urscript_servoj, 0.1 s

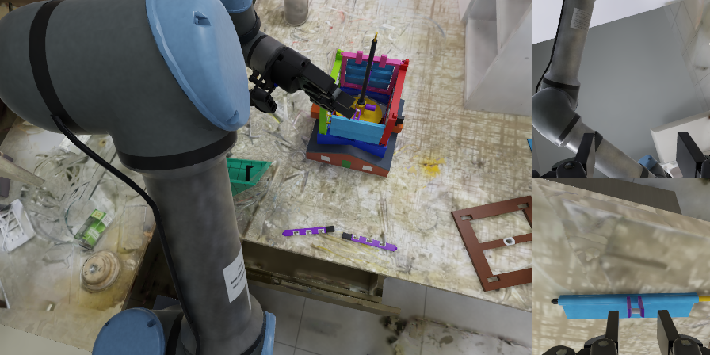R joints -113 -149 -66 -78 117 47, 626 -533 52, -15 56 -82, -97 -25 0, 26. L joints -78 -125 -88 -142 39 -79, 477 13 326, -45 -89 -6, 27 -8 -96, 55. Camera 91 7 885, 36 21 -91, 23 -96 -13
servoj([-1.9718, -2.5979, -1.1538, -1.3642, 2.0491, 0.8121]) # right
rq_move(178) # right
servoj([-1.3606, -2.1860, -1.5365, -2.4724, 0.6874, -1.3707]) # left
rq_move(95) # left

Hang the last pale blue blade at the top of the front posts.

servoj([-1.9658, -2.6006, -1.1681, -1.3466, 2.0510, 0.8167]) # right
rq_move(179) # right
rq_move(94) # left
